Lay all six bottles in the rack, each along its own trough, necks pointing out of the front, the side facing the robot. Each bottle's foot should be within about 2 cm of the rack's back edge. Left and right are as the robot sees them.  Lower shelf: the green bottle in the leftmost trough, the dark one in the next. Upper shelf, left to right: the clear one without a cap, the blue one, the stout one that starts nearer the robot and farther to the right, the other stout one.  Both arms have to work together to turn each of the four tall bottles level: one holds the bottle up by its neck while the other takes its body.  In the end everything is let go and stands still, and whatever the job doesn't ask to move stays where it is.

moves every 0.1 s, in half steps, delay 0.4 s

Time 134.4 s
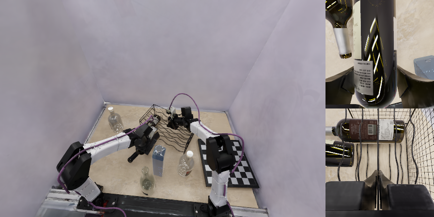C546 R510689392427554542550500586003 L472698351518590540584506446074

R503514525513502496497
R503512519510502497497 L501494497500502500490
R502510513505502497497 L503488496501504502490
R501510506504500498497 L507484492
R500508500500500500497 L513480489
R501508502 L508482485
R501508502 L505486482
R501508502 L503492483
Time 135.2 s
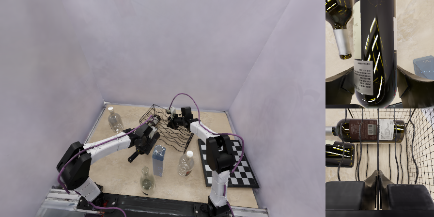C546 R510689392427554542550500586003 L472697352519590540584506446074

R498508501 L500496487
R498508501 L497500490501498502490
R498508501 L496504493503498501490
R501508502 L497510495506498499490
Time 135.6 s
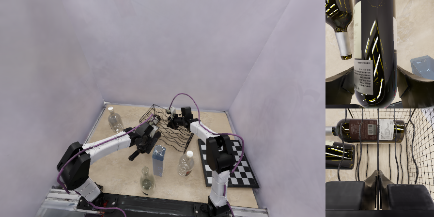C546 R510689392427554542550500586003 L474695352520589540583506445074

R501508502 L497516499508498498490
R500508500 L498524501512498497490
R498508501 L496528500513498496490
R498508501 L496530500515498495490
R500508500 L496528500517498494490
R501508502 L499524503521498492490
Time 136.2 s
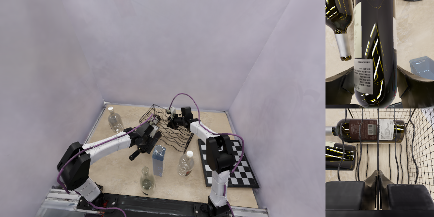C546 R510689392427554542550500586003 L475695353522588542583506445074

R501508502 L502520504522498489490
R501508502 L499522503521498492490
R498508501 L498518501519498493490
R498508501 L495514498515500495490
